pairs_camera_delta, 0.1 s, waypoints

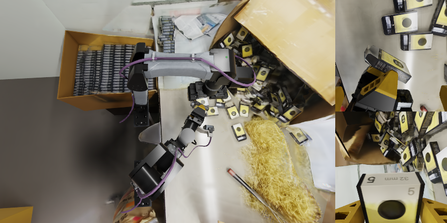R 154 -10 738, 51 -80 32, -8 32 94, 50. L 155 -62 657, 1 26 97, 100 -6 1, 93. Camera 837, 0 -25 -97

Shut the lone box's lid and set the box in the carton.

R: position x=+5 y=-9 z=-21 rotation rx=+3.1 ry=+3.5 rz=-0.5 grip=-3 | L: position x=-3 y=-2 z=+1 rotation rx=+0.2 ry=-0.5 rz=+0.4 grip=+1
